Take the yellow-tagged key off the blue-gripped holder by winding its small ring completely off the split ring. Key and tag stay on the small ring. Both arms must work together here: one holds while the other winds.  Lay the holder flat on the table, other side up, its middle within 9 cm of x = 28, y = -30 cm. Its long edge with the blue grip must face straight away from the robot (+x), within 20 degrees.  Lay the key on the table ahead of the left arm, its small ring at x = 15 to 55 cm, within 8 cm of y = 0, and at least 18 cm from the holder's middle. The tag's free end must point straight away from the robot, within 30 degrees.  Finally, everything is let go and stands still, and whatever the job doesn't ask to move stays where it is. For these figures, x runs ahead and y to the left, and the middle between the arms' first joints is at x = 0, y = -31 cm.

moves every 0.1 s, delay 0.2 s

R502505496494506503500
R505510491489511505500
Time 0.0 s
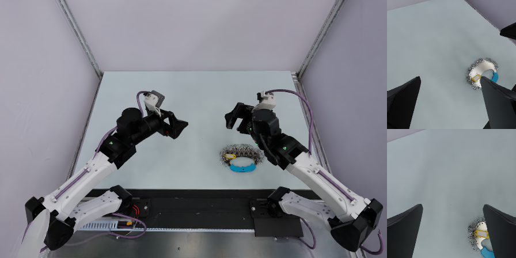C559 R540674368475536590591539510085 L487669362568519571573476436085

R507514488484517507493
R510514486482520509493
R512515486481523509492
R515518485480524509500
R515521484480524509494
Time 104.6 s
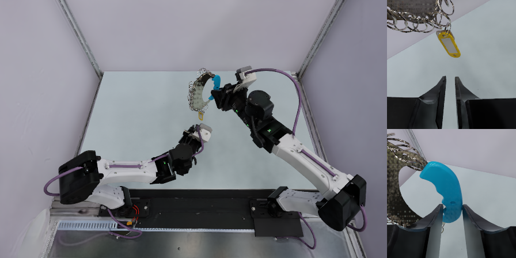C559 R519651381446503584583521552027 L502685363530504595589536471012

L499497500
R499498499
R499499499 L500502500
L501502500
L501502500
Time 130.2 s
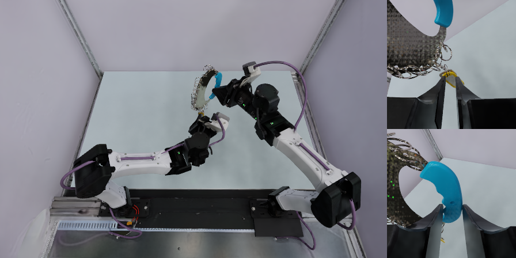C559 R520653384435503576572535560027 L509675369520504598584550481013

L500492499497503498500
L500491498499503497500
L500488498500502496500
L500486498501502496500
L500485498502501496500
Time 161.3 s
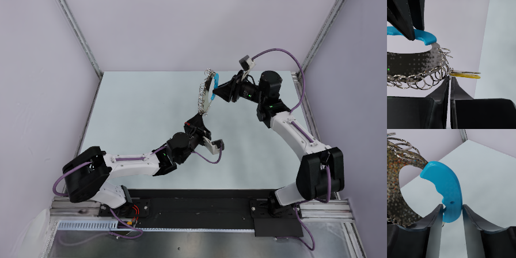C559 R520662390413507549548535580027 L508678372556503582510599490002

R503483505508499501490 L502494500502503500500
R503483505508499501490 L502494500502503500500
R503483505508499501490 L502494500502503500500
R503483505508499501490 L502494500502503500500
R503483505508499501490 L502494500502503500500
R503483505508499501490 L502494500502503500500
R503483505508499501490 L502494500502503500490
R503483505508499501490 L502494500502503500499
R503483505508499501490 L502494500502503500499
R503483505508499501490 L502494500502503500499
R503483505508499501490 L502494500502503500499
R501482504508499501490 L502494500502503500499
R499481503508499501490 L502494500502503500499
R498480502508499501490 L502494500502503500499
R496479500508499501490 L502494500502503500499
R496479500508499501490 L502494500502503500499
R495479500508499501490 L502494500502503500499
R495479500508499501490 L502494500502503500499
R496479500508499501490 L502494500502503500499
R496479500508499501490 L502494500502503500499
R496479500508499501490 L502494500502503500499
R495479500507499501490 L502494500502503500499
R496479500508499501490 L502494500502503500499
R496479500508499501490 L502494500502503500499
R496479500507499501490 L502494500502503500499
R496479500507499501490 L502495500502503500499
R496479500507499501490 L502494500502503500499
R496479500507499501490 L502494500502503500499
R496480500507499501490 L502495500502503500499
R496480500507499501490 L502495500502503500499
R496480500507499501490 L502495500502503501499
R496480500507499501490 L502495500502503501499
R496480500507499501490 L502495500502503501499
R496480500507499501490 L502495500502503500499
R496487499507498501490 L503500501503505500499
R496494498507496501490 L503505501503507500499
R496499499507494501490 L504511502503509500499
R496505500507493501490 L505516503503510500499
R496504501507493501490 L505514503503508501499
R497505501507493501490 L506515503503508501499
R497503500507492501490 L506514503503508501499
R498502499507492501490 L507513502503508501499
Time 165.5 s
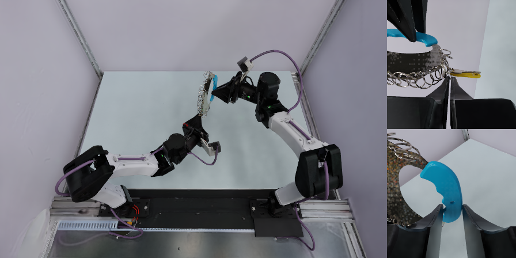C559 R519665391412506547546534582027 L507681372561501579511599490002

R499500499506493501490 L507510501502507501499
R500500498505493501490 L508511501502507501499
R500500498506493501490 L508511501502508501499
R499503499505493501490 L507513501503508501499
R499505499505493501490 L507515501502509502499
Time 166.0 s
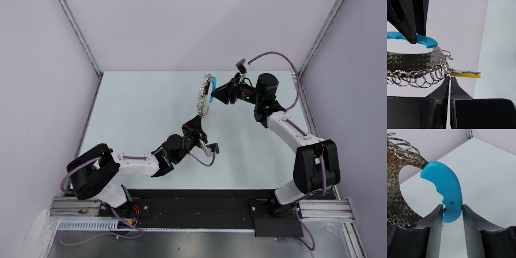C559 R518668391410505544543533584027 L507684373564499577512599491002

R499502498504493501490 L507512500502508502499
R500498497505494501490 L507508500502507502499
R500495496505495501490 L507505499502506502499
R500494496505495501490 L507505499502505502499
R500495496504495501490 L507505499502505502499
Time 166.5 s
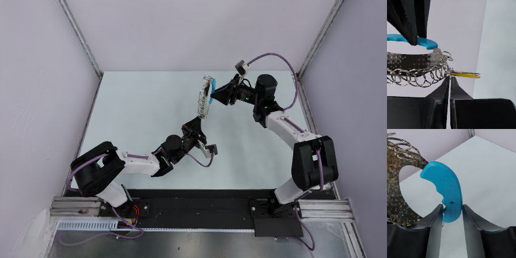C559 R518670392409505542541533585027 L508687374566499575512599491002

R500496496504495501490 L507505499502505502499
R500496496504496501490 L507506499502505502499
R500496496504496501490 L507506499502505502499
R500496497504496501490 L506506499501505502499
R500496497503496501490 L506506499501505502499
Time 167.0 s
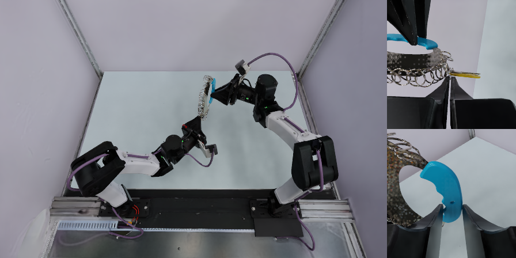C559 R518670392409504541540532586027 L508686374566498575513599492002

R500496496503496501490 L506506499501505502499
R500496496503496501490 L506505499501505502499
R500496496503496501490 L506505499501505502499
R500496496503496501490 L506506499501505502499
R500496497503496501490 L507507499501507502499
R500496496503496501490 L507508498502509502499
R500496496504496501490 L507509498502510502499
R500496496503496501490 L507510498501511502499
R500496496504496501490 L508510498501511503499
R500495497504496501490 L508511498501511503499
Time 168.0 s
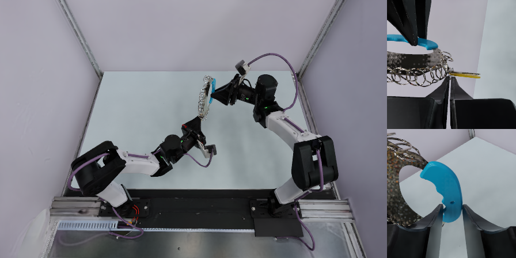C559 R518670392409504541541532586027 L508687374568497573513599492002

R500495497504496501490 L508511497501510503499
R500495496503495501490 L507511497501509503499
R500495496503496501490 L507511497500508503499
R499495496503495501490 L507511497500507503499
R500495497503496501490 L507511497500506503499
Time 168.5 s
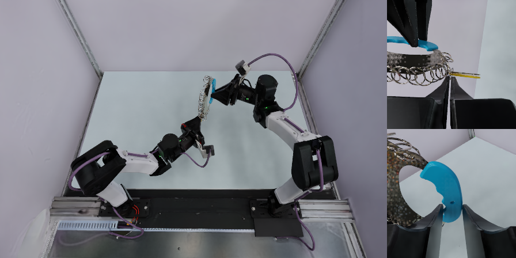C559 R518670392409504541541532586027 L508687374571496570513599492002

R499495496503496501490 L507511497500506503499
R500495496503496501490 L507511497500506503499
R499495496503496501490 L507511497500506503499
R499495496503496501490 L507511497500506503499
R499495496503496501490 L507511497500506503499
R500495496503496501490 L507511497500506503499
R499495496503496501490 L507510497500506503499
R499495496503496501490 L507511497500506503499
R499495496503496501490 L509510499500506503499
R500495497503496501490 L510510500500506503499
R500495496503496501490 L512509502500506503499
R499495496503496501490 L513508503500506503499
R499495496503495501490 L513508503500506504499
R499495496503495501490 L512507502500506504499
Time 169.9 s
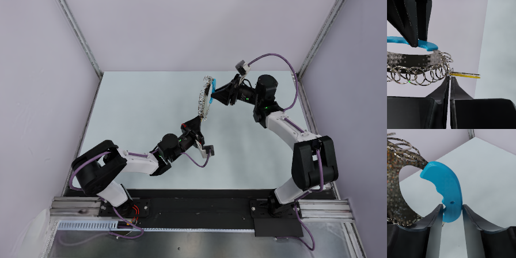C559 R518670392409504542541531586027 L508687374572496570513599492002

R498495495502495501490 L511507501500506504499
R497495495502496501490 L511508501500506504499
R498496496501497501490 L511508501500506504499
R498496496501497501490 L510508502500506504499
R497497496 L509508501500506503499
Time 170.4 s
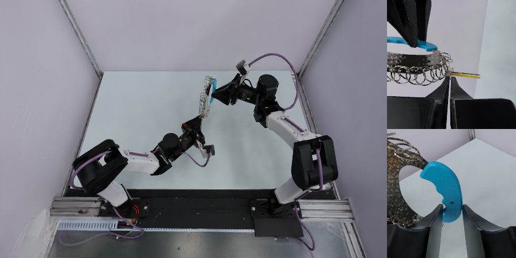C559 R519670392409503540540530587027 L509687375572496569513599492002

R496498495 L508508499499505503499
R494498494499497501490 L506507498499504502499
R494498494498497501490 L505506497499503502499
R495498494498498501490 L504506498499502502499
R495498495498498501490 L503505498
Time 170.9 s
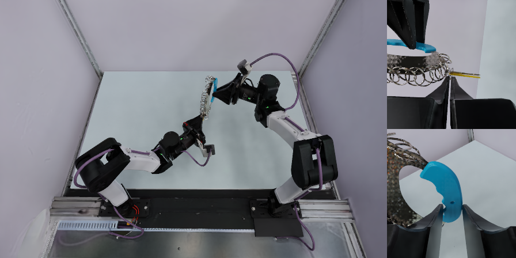C559 R520670393409502540540528588027 L510687376574496567512599493002

R495498495498498501490 L503505498
R495498495498498501490 L503505498
R496498495498498501490 L503504498
R496498495 L503504498
R496498496 L502504498
R496498496 L502504499
R498498497 L501504500
R499498498 L501504500
R499498498 L501504500
R499498498 L501503500
R499498499 L500503500
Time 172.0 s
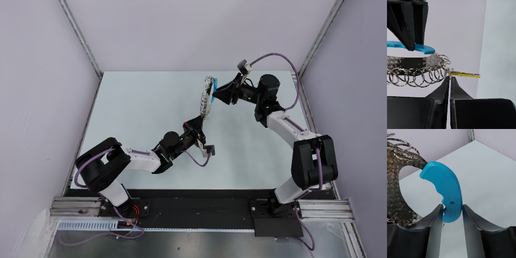C559 R520670393409502540539528588027 L510688376575496567511599493002

R499499499
R499499499 L500502500
R499499499
R499498499
R499499499 L499502501
R499499499 L499502501
R499499498 L499502501
R499499499
R499499499 L500502500
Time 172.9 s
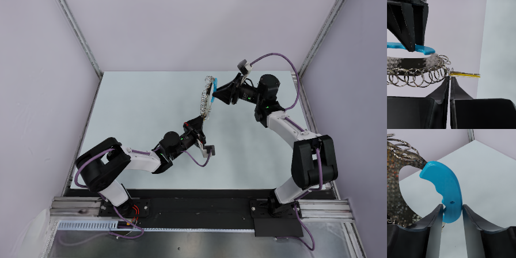C559 R520670393409502541540529587027 L511688376575496566511599493002

R500501500496499502490 L500501499499500500499
R501503502492499504490 L500500499499501500499
R502506503488499505490 L500499499499502500499
R502508504486498507490 L500499498
R501508504486497507490 L501499496499503500499
R500507503487497508490 L501497495499504500499
R500505502488496508490 L501496494499505500499
R499504501489496508490 L501495494499505500499
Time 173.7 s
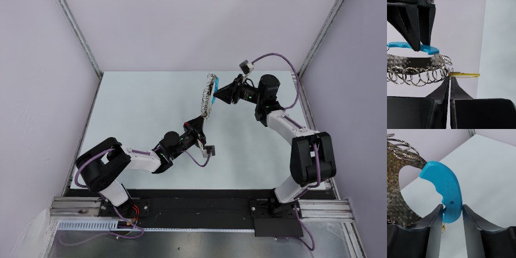C559 R521673395409504542539544580027 L511688375575497566511599493002

R499502500492496506490 L501496494499505500499
R500503500492496505490 L501497495499504500499
R502504501491497505490 L500498496499504500499
R501503501493497505490 L500499496499504500499
R501502501496497504490 L500500497499503500499
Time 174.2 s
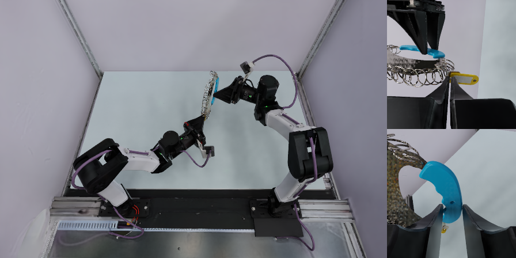C559 R521675395409503541535558574027 L511686374578496563511599493002

R500500500499498502490 L500500497
L500500497
L500501497
L500501497
L500502498
